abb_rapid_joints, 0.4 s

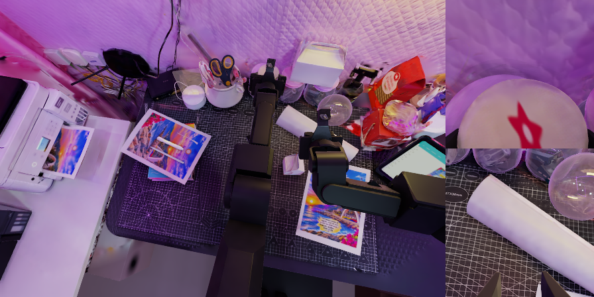R joints -61 8 89 -94 -36 -79 71, 506 14 210, 71 -1 -71, 10 -99 11, 25. L joints 54 3 2 23 -3 2 -13, 758 160 132, 90 -2 -43, -2 -100 0, 76. Camera 232 195 828, 30 12 -94, 15 -99 -8
T_ROB_R: MoveAbsJ [-61.5,7.7,89.3,-93.5,-35.7,-78.7,70.6], vmax, fine, tool0;
T_ROB_R: g_MoveTo 25.1;
T_ROB_L: MoveAbsJ [54.3,3.3,2.2,23.3,-3.4,1.6,-13.1], vmax, fine, tool0;
T_ROB_L: g_MoveTo 75.7;

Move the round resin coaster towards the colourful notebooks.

T_ROB_R: MoveAbsJ [-64.1,7.8,87.1,-87.5,-35.2,-75.2,65.9], vmax, fine, tool0;
T_ROB_R: g_MoveTo 25.4;
T_ROB_L: MoveAbsJ [46.2,4.6,1.1,42.1,-3.9,1.9,-22.4], vmax, fine, tool0;
T_ROB_L: g_MoveTo 54.6;
